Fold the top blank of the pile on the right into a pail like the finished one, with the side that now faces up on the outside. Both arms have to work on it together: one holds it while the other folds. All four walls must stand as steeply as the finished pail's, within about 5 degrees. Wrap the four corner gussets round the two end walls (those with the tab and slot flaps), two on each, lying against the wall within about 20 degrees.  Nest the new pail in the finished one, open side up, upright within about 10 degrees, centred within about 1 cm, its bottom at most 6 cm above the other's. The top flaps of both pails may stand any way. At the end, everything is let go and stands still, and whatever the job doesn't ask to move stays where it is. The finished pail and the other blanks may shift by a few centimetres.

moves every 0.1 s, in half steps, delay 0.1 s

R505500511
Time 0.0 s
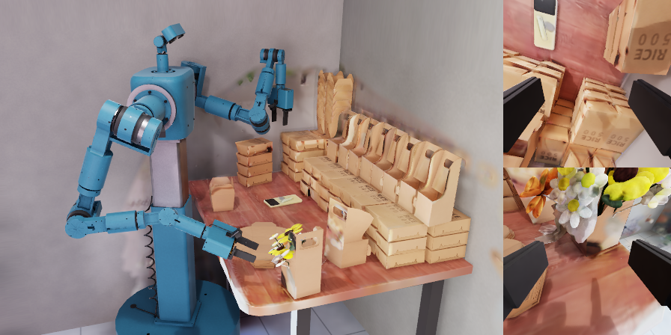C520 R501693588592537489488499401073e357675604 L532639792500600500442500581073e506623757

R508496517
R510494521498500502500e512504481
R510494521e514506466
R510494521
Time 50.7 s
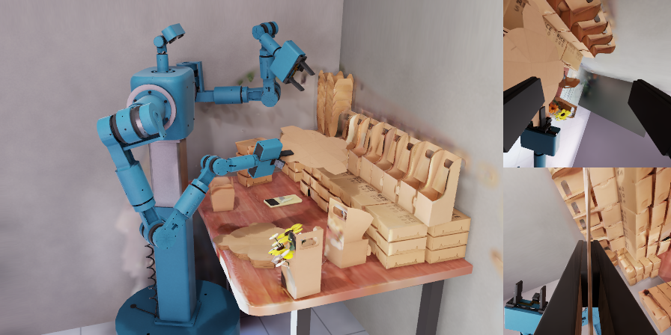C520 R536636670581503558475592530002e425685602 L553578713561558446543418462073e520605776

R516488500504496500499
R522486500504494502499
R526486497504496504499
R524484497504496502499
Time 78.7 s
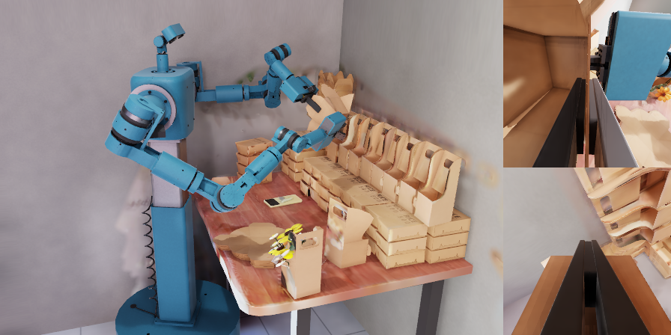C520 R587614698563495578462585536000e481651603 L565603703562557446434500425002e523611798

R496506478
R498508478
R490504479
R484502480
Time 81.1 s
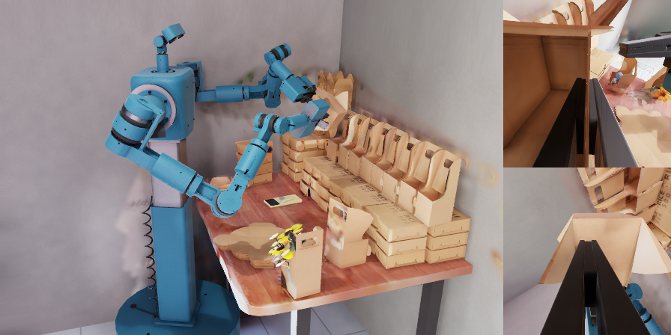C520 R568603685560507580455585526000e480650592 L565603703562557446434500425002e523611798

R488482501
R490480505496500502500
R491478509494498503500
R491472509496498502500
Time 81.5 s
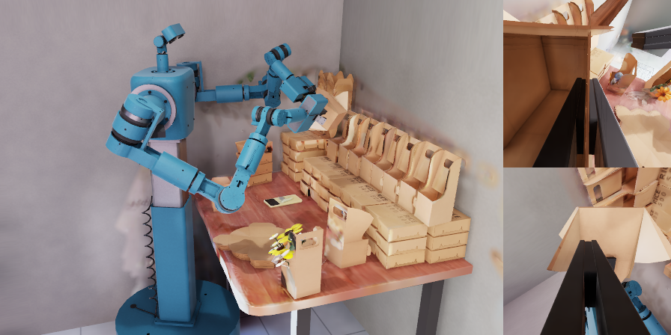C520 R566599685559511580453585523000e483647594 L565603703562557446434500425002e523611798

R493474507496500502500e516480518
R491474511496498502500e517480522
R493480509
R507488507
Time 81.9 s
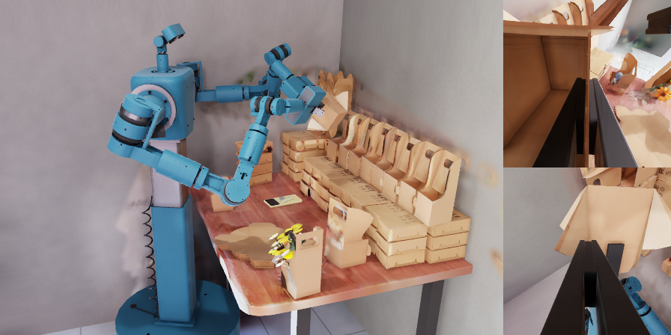C520 R563593687558515580451585520000e486642597 L565603703562557446434500425002e523611798

R517490512
R520488514
R513492509
R513492507
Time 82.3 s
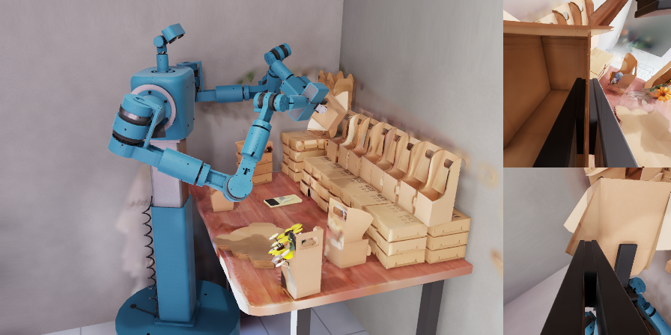C520 R567591689557515580450584520000e489639598 L565603703562557446434500425002e523611798

R519488508
R517488508e510486519
R517492510e508488521
R518492516
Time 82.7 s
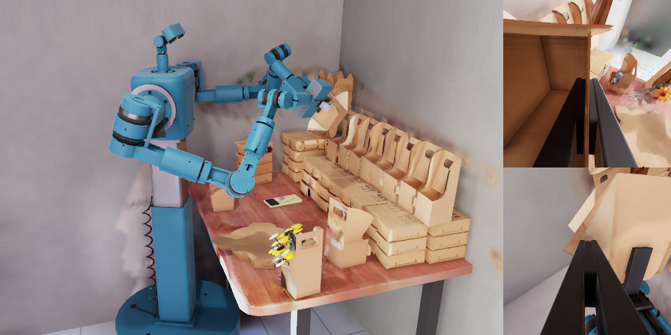C520 R570589691557515581450584520000e490637601 L565603703562557446434500425002e523611798

R513494513
R514496515
R516500520
R512500517
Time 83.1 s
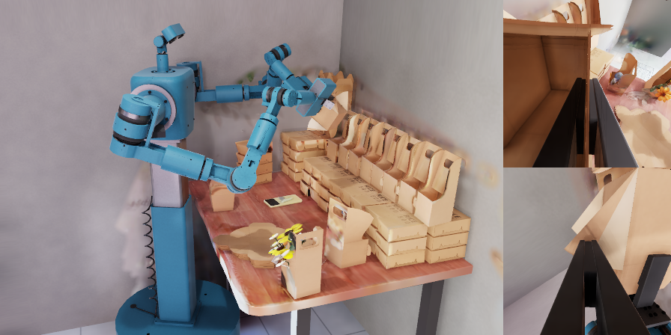C520 R574588694557515581450584520000e491634604 L565603703562557446434500425002e523611798

R508506517
R508510521
R506510517
R505502510
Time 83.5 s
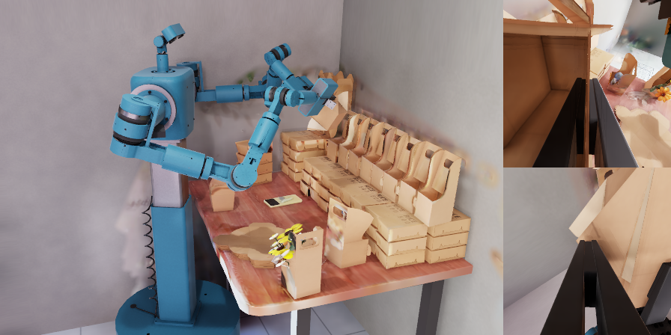C520 R576589698557514581450584520000e492633606 L565603703562557446434500425002e523611798

R506496503
R495496492
R484498482
R483500478e497504476
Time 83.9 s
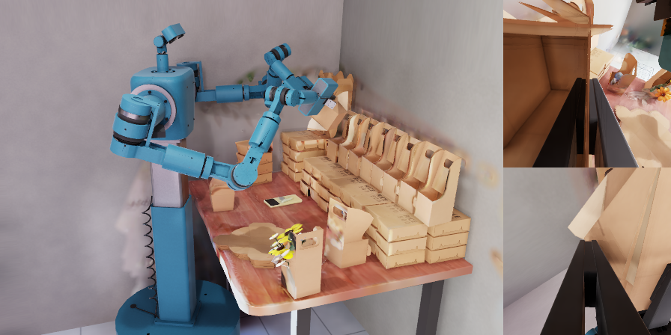C520 R575589699557514581451585520000e492633607 L565603703562557446434500425002e523611798

R485500477e497504476
R483500478
R490500485
R491502487
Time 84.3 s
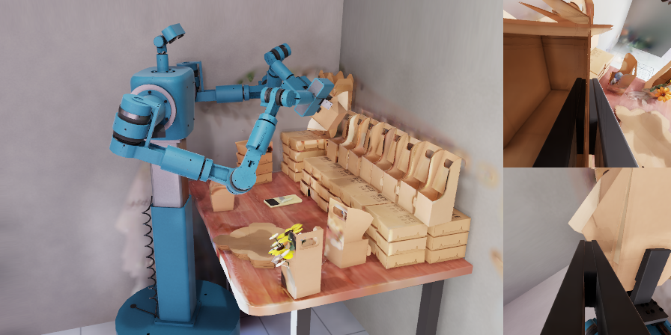C520 R572588695557514581451585520000e491635603 L565603703562557446434500425002e523611798

R482504484
R482504480
R482504480
R482504480
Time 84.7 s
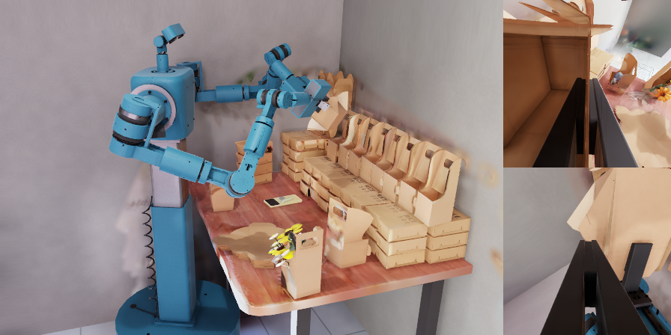C520 R568589691557514581451585520000e490637600 L565603703562557446434500425002e523611798

R486502485e492516501
R490510497504504496500e483530514
R490520503505506493500
R487528509506504495500
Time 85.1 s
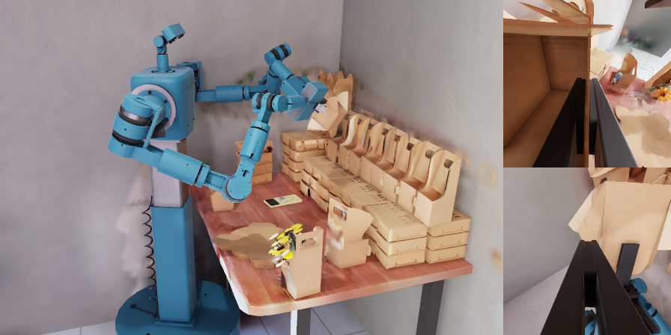C520 R566591688559512580453585522000e487642600 L565603703562557446434500425002e523611798

R489526507508504495500
R487526507508504495500
R487526507506504495500
R487526509506504495500
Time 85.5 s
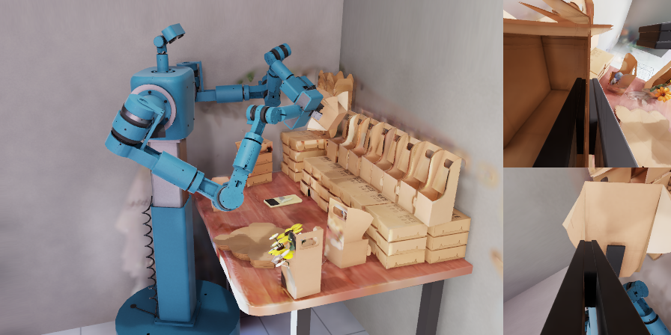C520 R563596689562506578457586528000e480652603 L565603703562557446434500425002e523611798

R491518507504504498500
R491520507504504498500e477522496
R489522507508504495500e471530493
R485528510506504495500
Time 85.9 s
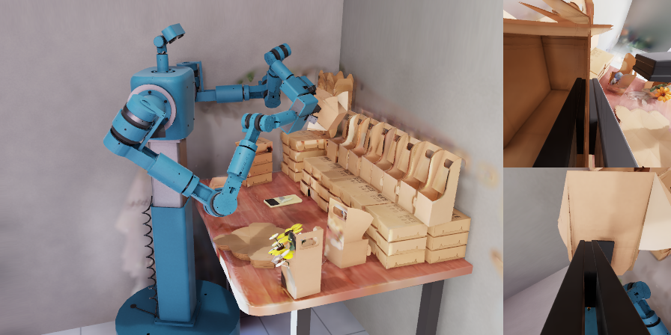C520 R560600692565500576461586533000e474659605 L565603703562557446434500425002e523611798

R487528507506504495500
R487526507508504495500
R489526507506506495500
R487526507506504495500e466526502
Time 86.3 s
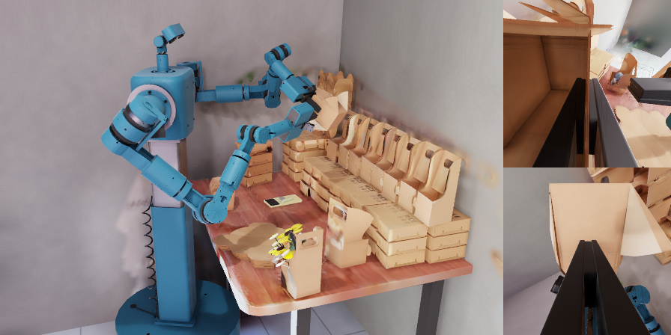C520 R558606692568494573466586538000e466666607 L565603703562557446434500425002e523611798

R489518507506502497500e477516490
R492522505504504498500
R491522507506506495500
R489526509506504495500
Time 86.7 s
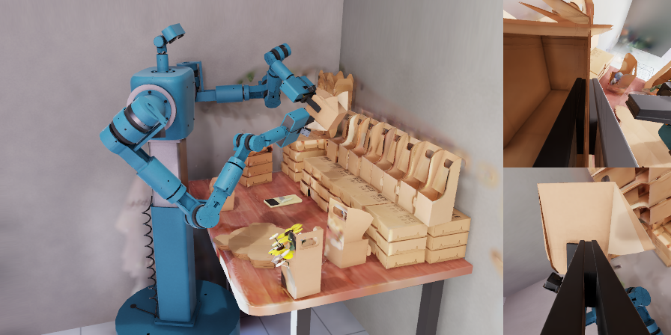C520 R556609694570488571471585543000e459671609 L565603703562557446434500425002e523611798

R487526509506504495500e461522510
R489526509506506495500
R489526509506504495500
R489526509508504495500
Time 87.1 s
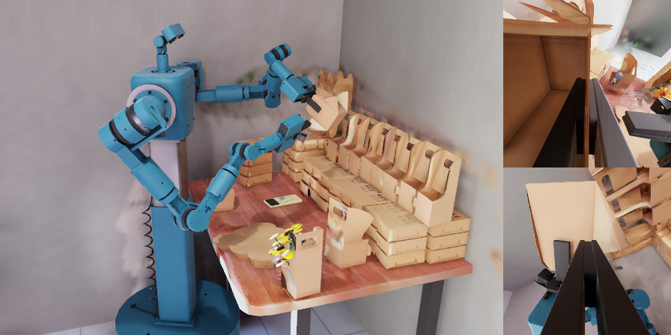C520 R553614696572482568476585548000e450676613 L565603703562557446434500425002e523611798

R500520514
R510514521e505496506
R515508523e514494502
R510508519
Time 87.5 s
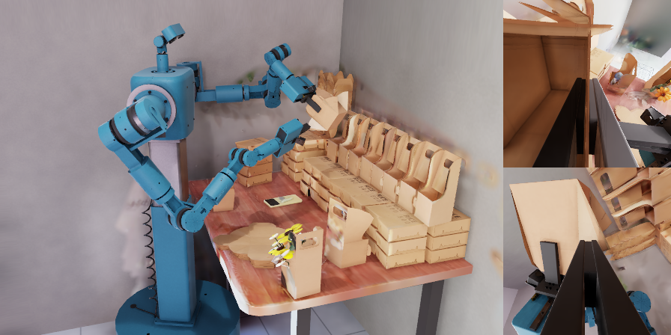C520 R554618700572479566478583551000e446678617 L565603703562557446434500425002e523611798

R508510517
R510512519
R508510517
R508510517
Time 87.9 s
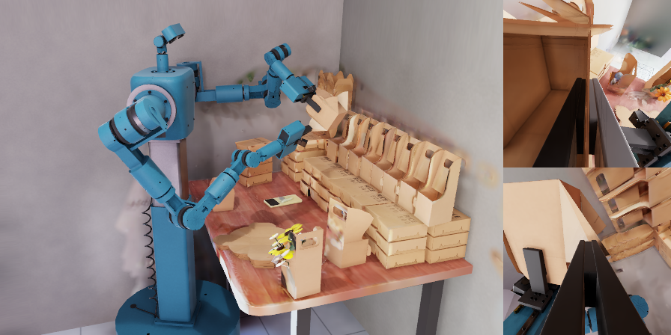C520 R556621703572479566478583551000e447677619 L565603703562557446434500425002e523611798

R512508521e511494505
R510506517e512494501
R512502515
R516498518
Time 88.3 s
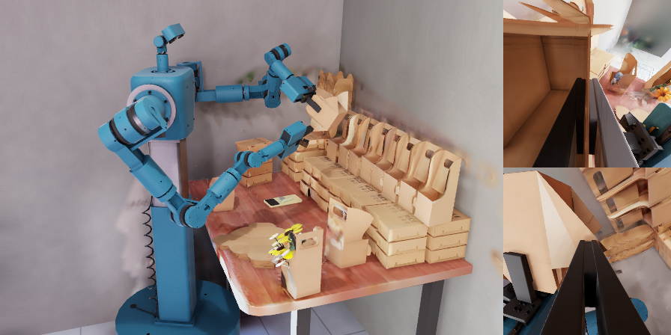C520 R558622707572479566478584550000e448676621 L565603703562557446434500425002e523611798

R514496517
R515492512
R519488512
R515488510
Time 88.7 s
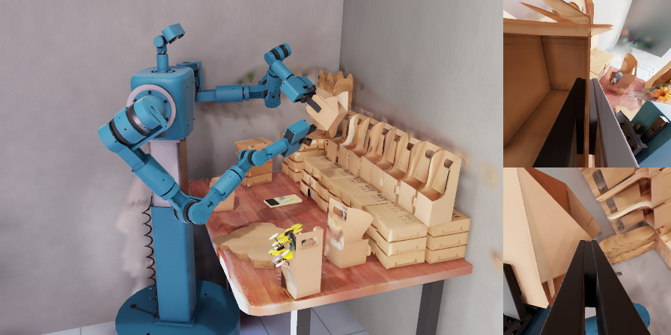C520 R562622710572479566478584550000e451674624 L565603703562557446434500425002e523611798

R507494507e515492494
R505500506e511494491
R495504494
R486504483
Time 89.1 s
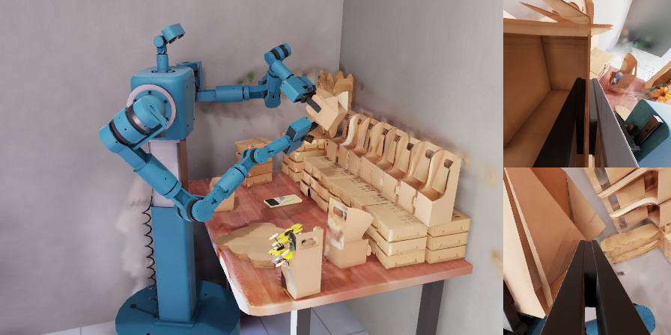C520 R563620712572479566478583551000e454673624 L565603703562557446434500425002e523611798

R484502482
R484504484
R486504485
R489502489
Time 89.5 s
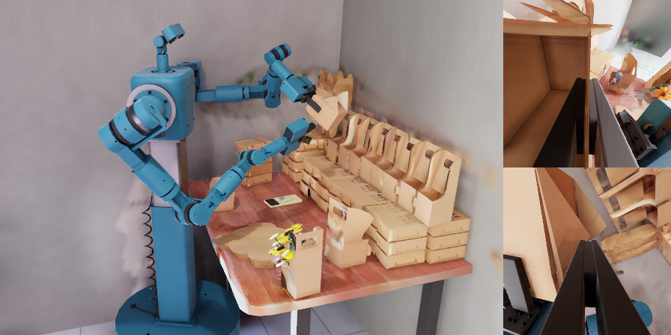C520 R560620708572478566479584551000e452674621 L565603703562557446434500425002e523611798

R491502489
R491502489e500502478
R491502489e502502478
R491500489
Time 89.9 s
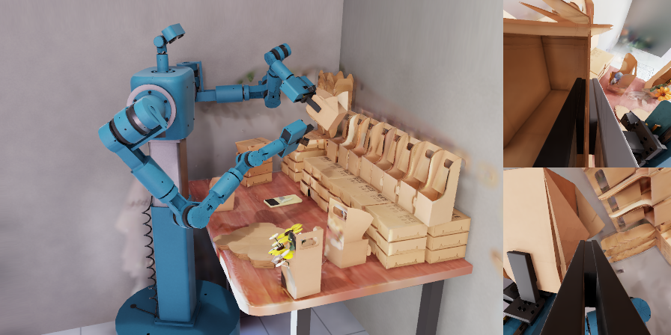C520 R558621706572479566478583551000e451675617 L565603703562557446434500425002e523611798

R493500491
R495502492
R493500493
R493500495
